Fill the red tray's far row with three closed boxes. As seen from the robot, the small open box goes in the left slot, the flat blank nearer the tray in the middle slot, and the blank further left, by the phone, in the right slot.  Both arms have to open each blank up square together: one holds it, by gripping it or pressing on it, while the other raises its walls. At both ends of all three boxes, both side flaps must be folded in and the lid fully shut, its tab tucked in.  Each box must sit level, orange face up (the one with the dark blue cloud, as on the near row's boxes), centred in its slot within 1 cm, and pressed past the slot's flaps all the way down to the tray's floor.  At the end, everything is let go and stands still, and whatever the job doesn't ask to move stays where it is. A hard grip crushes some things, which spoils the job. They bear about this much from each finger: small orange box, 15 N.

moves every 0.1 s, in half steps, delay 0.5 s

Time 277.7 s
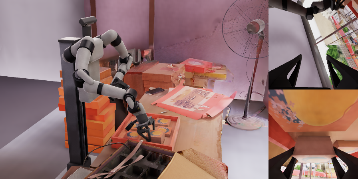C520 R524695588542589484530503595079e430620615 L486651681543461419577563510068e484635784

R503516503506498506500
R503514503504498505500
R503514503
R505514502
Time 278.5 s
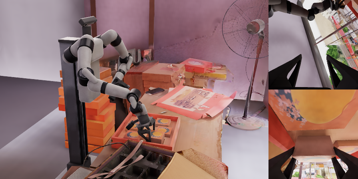C520 R524696588536593491529498596079e437618617 L486651681543461419577563510068e484635784

R496508506
R498508505
R498508505
R498506505
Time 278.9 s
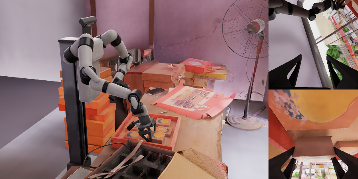C520 R525697587536593490529499596079e439617618 L486651681543461419577563510068e484635784

R499504504
hold
hold
hold
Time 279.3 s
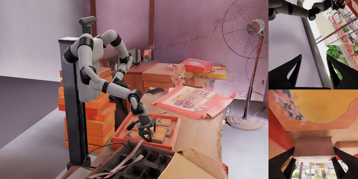C520 R525697587535593490529499596079e439617618 L486651681543461419577563510068e484635784

hold
hold
hold
hold
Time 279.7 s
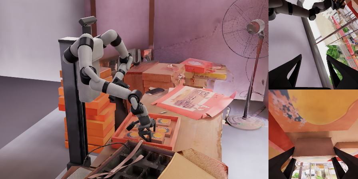C520 R525697587535593491529499596079e439617618 L486651681543461419577563510068e484635784

hold
hold
R500500500500500500514
R500500500500500500507
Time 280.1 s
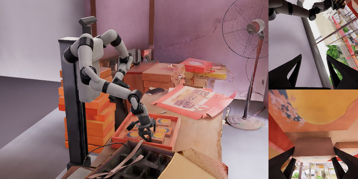C520 R525697587535593491529498596079e439617618 L486651681543461419577563510068e484635784

hold
hold
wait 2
R504474499497500491500
R508448497493500481500
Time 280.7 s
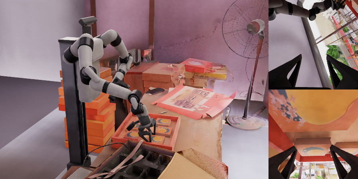C520 R525697587535593491529498596087e439617618 L486651681543461419577563510068e484635784

R513440483490500478500
R517450471489502481500
R510476480492504490495
R503492490497502497495
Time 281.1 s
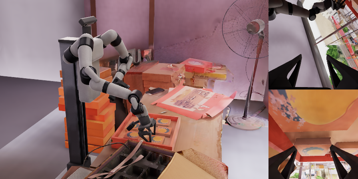C520 R525697587535593491529498596087e439617618 L486651681543461419577563510068e484635784

R499496492499502498495
R497498492499502498495
R497496492499502498495
R499496492499500498495
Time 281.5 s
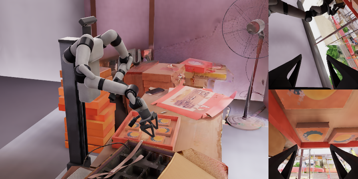C520 R529687587548587487528499596085e432614614 L486651681543461419577563510068e484635784

R502496493497500499495
R501498496500500500495
R499498498500500500495
R499498498500500500495
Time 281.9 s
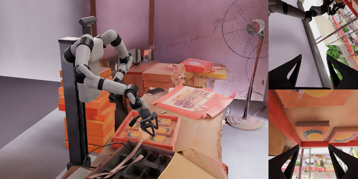C520 R529687587549586487528499596077e432614614 L486651681543461419577563510068e484635784

R499500498500500500495
R499500498500500500495
R500498500500500500495
hold
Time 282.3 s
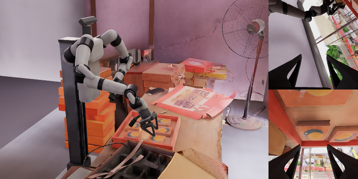C520 R529686587549586486529499596070e431614614 L486651681543461419577563510068e484635784

hold
hold
hold
R500510500
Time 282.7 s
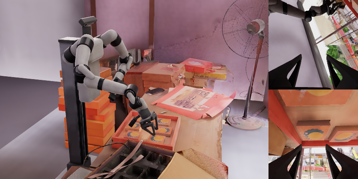C520 R529686586549586486529499596062e431614614 L486651681543461419577563510068e484635784

R498522501
R498532501
R498536507
R502526510
R503518509
R503518508
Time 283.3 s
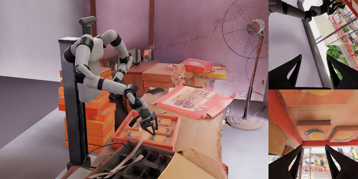C520 R529686586549586485529500596060e431614614 L486651681543461419577563510068e484635784

R498520507
R499518509
R501516508
R501516508e508496504
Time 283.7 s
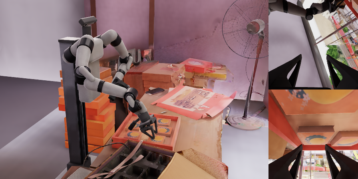C520 R529691585549586485529500596060e432616614 L486651681543461419577563510068e484635784

R501520508e508496504
R499516509
R503508509
R502510510
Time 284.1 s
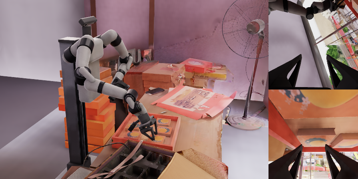C520 R529693585549586485529500596060e432617615 L486651681543461419577563510068e484635784

R502510510
R502508512
R502508512
R502508512
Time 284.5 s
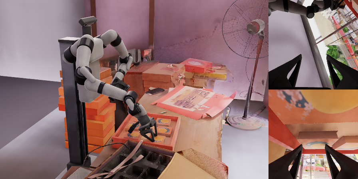C520 R528695585549586485530500596060e433616615 L486651681543461419577563510068e484635784

R502508510
R501506508
R498506505
R497504503
R497504503
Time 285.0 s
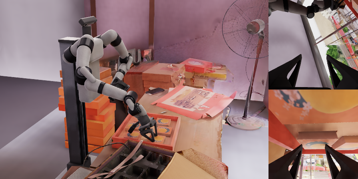C520 R529695585549586485530500596060e433617615 L486651681543461419577563510068e484635784

R499504503
R498504501
R499504503
R499504503
R499504503
R499504503
hold
R499502503
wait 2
R499506503
R499508503
R499508503
R499506503
R499506503
R499506503
R499506503
R499506503
R499506503
R499506503
R499506503
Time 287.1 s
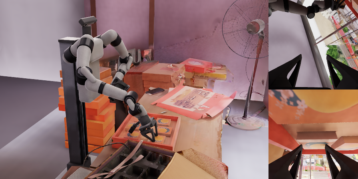C520 R529695586550586485529500596060e433616615 L486651681543461419577563510068e484635784

R499506503
R499506503
R499506503
R499506503
R490468508
R484430514
R469416513497502499509
R463408496492504496509
R458412502490504497516
R459416504492504496511
R460414506492504496516
R461414503492504496511
R481438494492502496506
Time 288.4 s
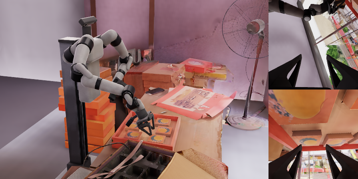C520 R524688594548587490527496596066e426610612 L486651681543461419577563510068e484635784

R499462479492502495500
R506476481494504496500
R504480482495504498500
R504480482493502498500
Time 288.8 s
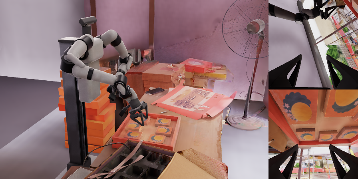C520 R515676600547587489528496596086e416598610 L486651681543461419577563510068e484635784

R505478485494502496500
R503482486
R505486492
R505490496
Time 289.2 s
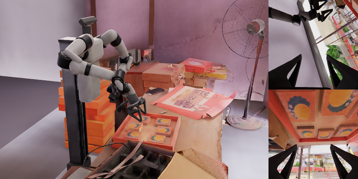C520 R513672601548587489528497596088e413593610 L486651681543461419577563510068e484635784

R506490498
R504494499
R501496497
hold
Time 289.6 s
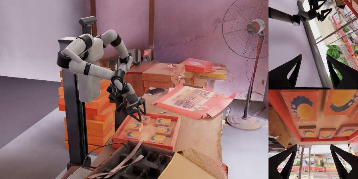C520 R512671599548587487529499596088e412593610 L486651681543461419577563510068e484635784

hold
hold
hold
hold
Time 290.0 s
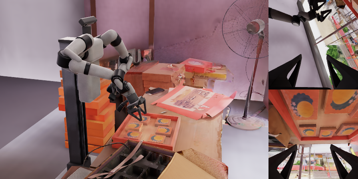C520 R513670599549586486529499596088e412592610 L486651681543461419577563510068e484635784

hold
hold
hold
hold
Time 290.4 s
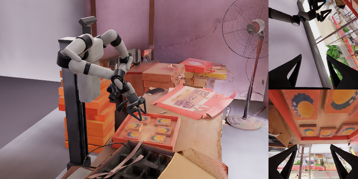C520 R513670599549586486529499596088e412592610 L486651681543461419577563510068e484635784

hold
hold
hold
hold
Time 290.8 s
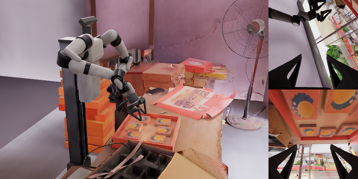C520 R513670599549586486529499596088e412592610 L486651681543461419577563510068e484635784

hold
